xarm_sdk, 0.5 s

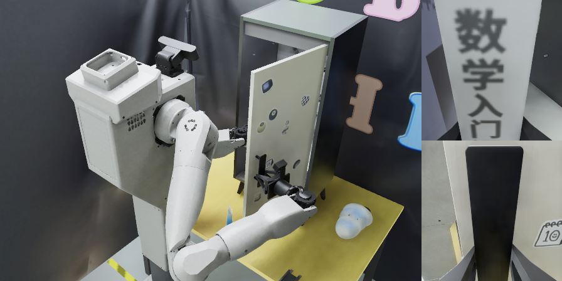R 168 -379 510, 22 97 -6, 98 -22 0, 31. L 571 -198 464, 95 -31 -2, -31 -95 0, 35. Camera -845 -986 1461, 63 53 -56, 64 -77 0
right.set_servo_cartesian([168.1, -378.7, 510.1, 177.6, -86.3, 79.6])
right.set_gripper_position(297)
left.set_servo_cartesian([570.6, -198.3, 464.5, 179.9, -88.8, -18.0])
left.set_gripper_position(335)

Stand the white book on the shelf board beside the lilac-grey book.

right.set_servo_cartesian([164.2, -379.5, 506.2, 175.6, -85.6, 82.3])
right.set_gripper_position(0)
left.set_servo_cartesian([578.9, -212.5, 451.7, 168.9, -89.3, -6.4])
left.set_gripper_position(0)
